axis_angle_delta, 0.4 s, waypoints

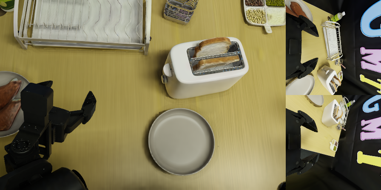R 379 -441 235, 75 32 -58, 40 -92 1, 92. L 373 330 235, 78 -23 -58, -28 -96 0, 92. Camera 152 211 927, 27 -8 -96, -3 -100 7

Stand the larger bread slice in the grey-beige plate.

right gripper: 4.5
